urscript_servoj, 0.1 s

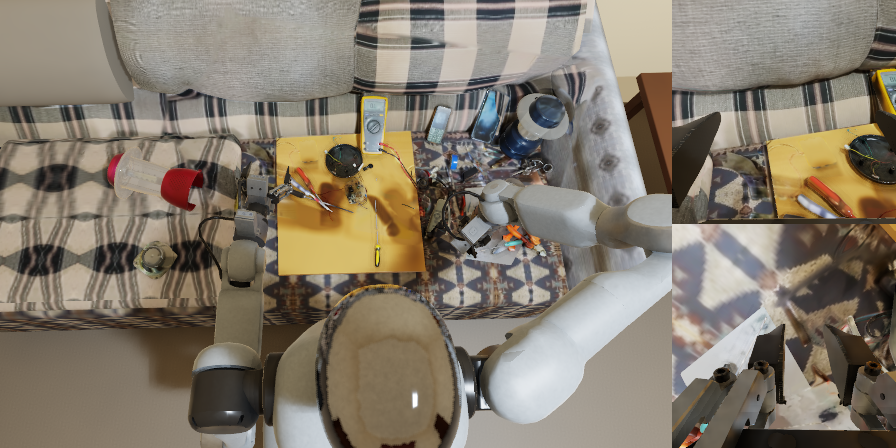R joints 37 35 -115 98 -1 2 -42, 367 -328 80, -2 3 -100, 75 66 0, 27. L joints 76 -80 -29 -116 -6 24 6, 539 206 264, 95 -16 -26, -16 -99 -1, 98. Camera 17 45 1333, 32 -1 -95, -3 -100 0
servoj([0.6388, 0.6184, -2.0088, 1.7055, -0.0117, 0.0286, -0.7278]) # right
rq_move(186) # right
servoj([1.3213, -1.3904, -0.5125, -2.0286, -0.1055, 0.4244, 0.0998]) # left
rq_move(0) # left

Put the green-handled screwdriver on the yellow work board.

servoj([0.6446, 0.4960, -2.0002, 1.6175, 0.0328, 0.0471, -0.7482]) # right
